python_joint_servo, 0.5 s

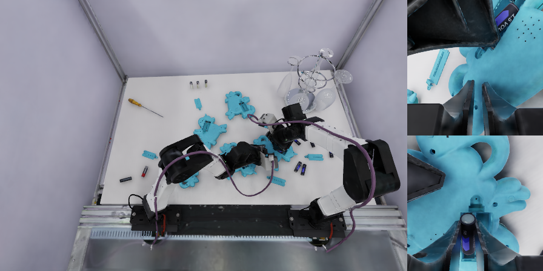R joints 17 90 52 -30 -16 -36, 291 -184 47, 24 38 -89, 83 -56 -1, 13. L joints -60 120 51 52 2 47, 284 -133 46, 46 -84 -30, -71 -14 -69, 8. Camera -152 50 934, 48 8 -87, 4 -100 -6
right.servo_j([0.289, 1.562, 0.907, -0.529, -0.283, -0.624])
right.gripper.move(0.013)
left.servo_j([-1.041, 2.096, 0.882, 0.912, 0.033, 0.824])
left.gripper.move(0.008)

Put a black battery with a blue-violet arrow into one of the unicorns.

right.servo_j([0.287, 1.561, 0.908, -0.606, -0.228, -0.626])
right.gripper.move(0.000)
left.servo_j([-1.035, 2.111, 0.869, 0.841, 0.044, 0.813])
left.gripper.move(0.009)
